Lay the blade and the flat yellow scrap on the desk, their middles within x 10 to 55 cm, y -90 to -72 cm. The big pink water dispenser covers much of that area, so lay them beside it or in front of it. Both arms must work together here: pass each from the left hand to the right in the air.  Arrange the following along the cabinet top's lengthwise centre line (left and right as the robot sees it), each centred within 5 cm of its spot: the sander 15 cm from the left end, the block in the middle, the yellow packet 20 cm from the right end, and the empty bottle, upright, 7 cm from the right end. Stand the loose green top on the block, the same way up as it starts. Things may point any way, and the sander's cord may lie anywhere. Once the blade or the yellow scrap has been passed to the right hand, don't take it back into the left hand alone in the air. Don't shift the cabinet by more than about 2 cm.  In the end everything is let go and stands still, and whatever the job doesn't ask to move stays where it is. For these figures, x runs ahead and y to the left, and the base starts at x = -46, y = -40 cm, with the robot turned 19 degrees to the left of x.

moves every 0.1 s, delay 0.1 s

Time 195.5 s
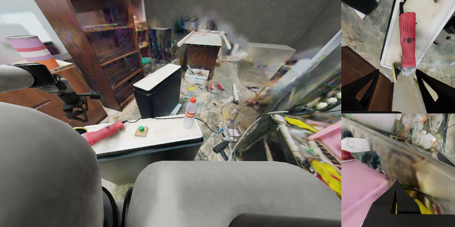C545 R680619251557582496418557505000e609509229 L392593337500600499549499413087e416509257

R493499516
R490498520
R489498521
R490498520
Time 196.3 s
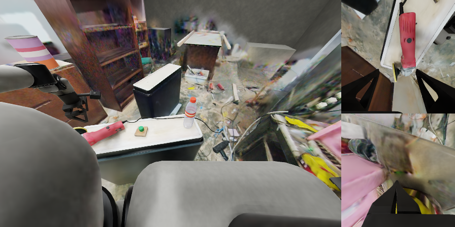C545 R676619260558582496418558505000e610509232 L392593337500600499549499413087e416509257

R495499510
R496500504
R498500496
R497499501
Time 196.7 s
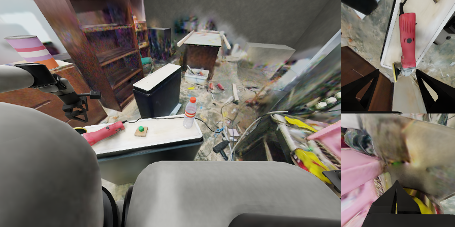C545 R674619265557582498418557505000e610509233 L392593337500600499549499413087e416509257

R497499503
R498499502
R499499502
R499499502
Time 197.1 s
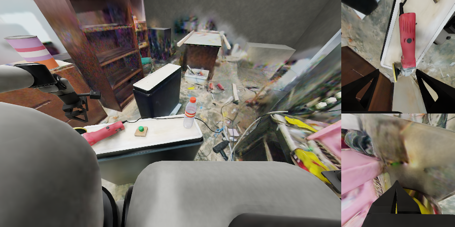C545 R673619265557582497418557505000e610509233 L392593337500600499549499413087e416509257

hold
R500498501
hold
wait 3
R501487500
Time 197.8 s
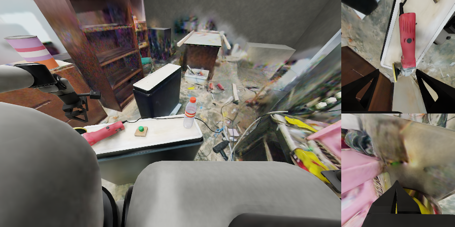C545 R673619265557582496418557506000e610509232 L392593337500600499549499413087e416509257

R502476500
R499470506501501498530
R494471509501503497530
R478477521500505493524
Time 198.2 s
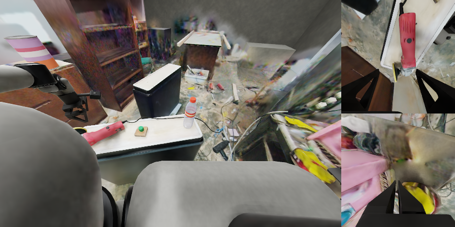C545 R673612265558582495419558506005e609508227 L392593337500600499549499413087e416509256

R467481530499509489505
R455488537498509488500
R455489540497509487500
R457499531496506485540
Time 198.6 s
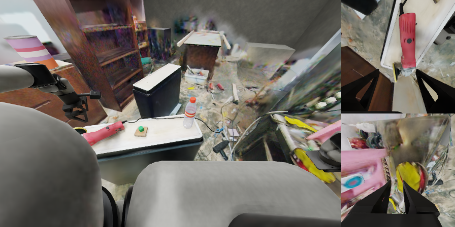C545 R661604276568572487429569515029e609506229 L392593337500600499549499413087e416509256

R460507525496503483540
R467517514495500481534
R474524506493497479514e506520547
R487527498492496479505e504526545
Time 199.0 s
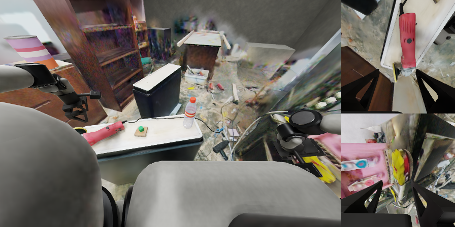C545 R644606288584549479453587514072e610509248 L392593337500600499549499413087e416509256

R496527496493496480500
R505518497496497483500
R506513499497497487500
R504504503499498493500
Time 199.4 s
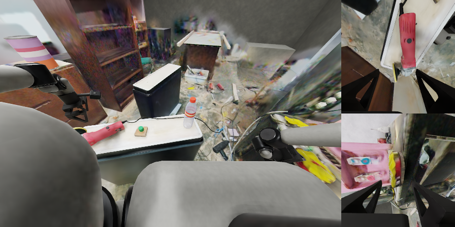C545 R642615286595525479475597503074e610518264 L392593337500600499549499413087e416509256

R501498510502499497500
R502497506
R503498501
R503498500
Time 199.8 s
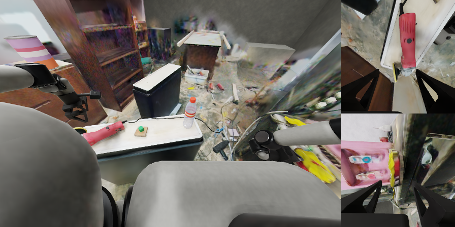C545 R642616287596522481478598502074e608519270 L392593337500600499549499413087e416509256

R503498500
R502498500
R501498500
hold
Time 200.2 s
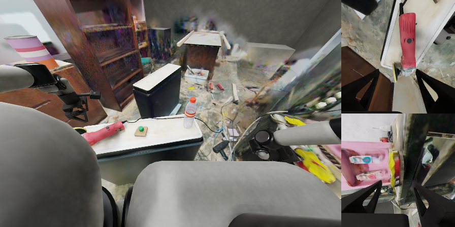C545 R642616287596521481479598503074e608519270 L392593337500600499549499413087e416509256

hold
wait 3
R510501500
R519504500
R524505500
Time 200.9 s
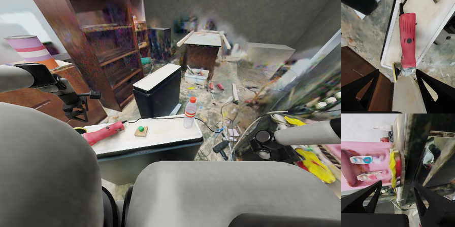C545 R645616288596520480480598505074e608519270 L392593337500600499549499413087e416509256

R519506499
R513505499
R511504498
R510504498e506505494
